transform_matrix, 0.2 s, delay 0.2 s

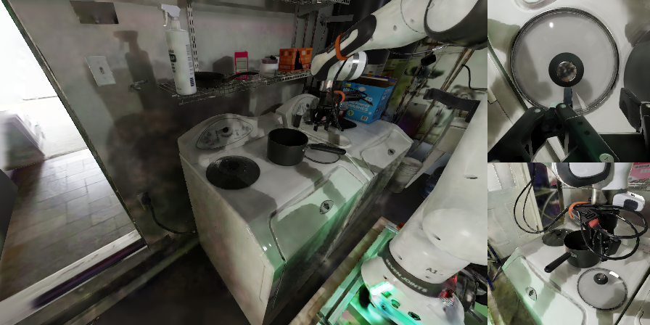R 488 -289 139, -5 4 -100, 40 91 2, 53. Camera 78 476 493, 65 -49 -58, -59 -81 1
matrix: -0.913 0.404 -0.050 0.488 0.403 0.914 0.040 -0.289 0.062 0.017 -0.998 0.139; gripper: 0.053

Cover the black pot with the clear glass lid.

matrix: -0.930 0.367 -0.012 0.472 0.367 0.930 0.004 -0.306 0.013 0.000 -1.000 0.112
